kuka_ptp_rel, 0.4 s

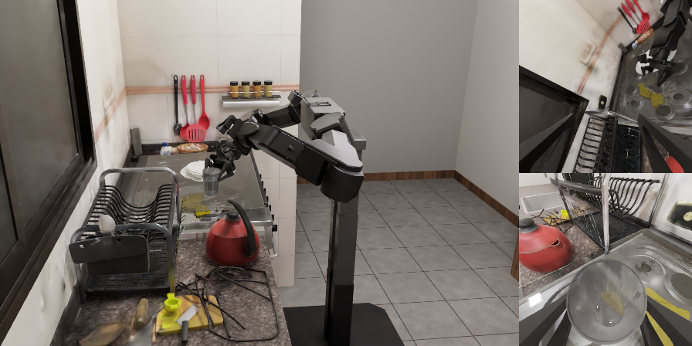R joints -57 47 82 -121 -64 -21 25, 524 -50 148, 54 70 -46, 79 -61 0, 69. L joints 65 -80 -49 125 49 -26 -10, 469 194 386, 56 -81 -18, -61 -26 -75, 84. Torso joints 34. Base. Camera 525 1861 858, -9 -93 -34, -100 10 0

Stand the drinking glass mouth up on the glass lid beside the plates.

R: PTP_REL {A1 0.38, A2 -0.28, A3 0.07, A4 0.41, A5 0.13, A6 0.06, A7 -0.22}
R: GRIP(62.4)
L: GRIP(85.0)
